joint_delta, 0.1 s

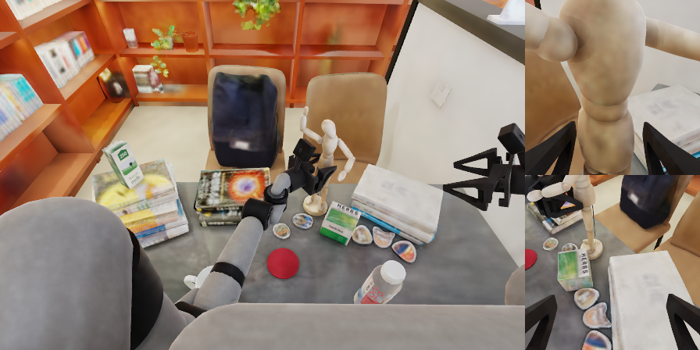R joints 30 55 49 -121 35 25 -71, 457 -360 268, 55 67 -50, 77 -64 0, 89. L joints 6 -1 -20 -88 -5 -6 -38, 579 -113 189, 55 -84 0, -84 -55 0, 54. Torso joints 699. Base. Camera 65 60 674, 69 0 -72, 1 -100 1

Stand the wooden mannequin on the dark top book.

L500500500500500500500488 B500500500
